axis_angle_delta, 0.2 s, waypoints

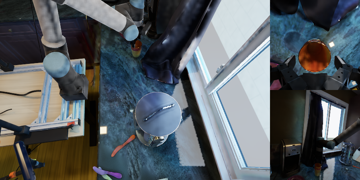R 425 281 136, -1 0 -100, -50 -87 1, 85. Camera 365 -475 892, 3 45 -89, 100 -7 -1

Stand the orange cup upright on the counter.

position: -0.1 0.0 -1.5; rotation: 0.26 -0.96 0.04 0.1
